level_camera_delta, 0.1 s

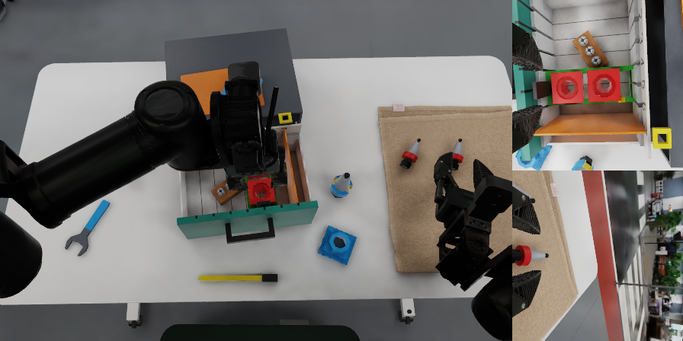R 420 763 346, 33 34 88, 93 0 -36, 45. L -1 696 262, 7 100 -1, 99 -7 7, 43. Camera 850, -1 92 39, 100 1 0

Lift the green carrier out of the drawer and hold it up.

R500500500500500500501 L504503494496497504499
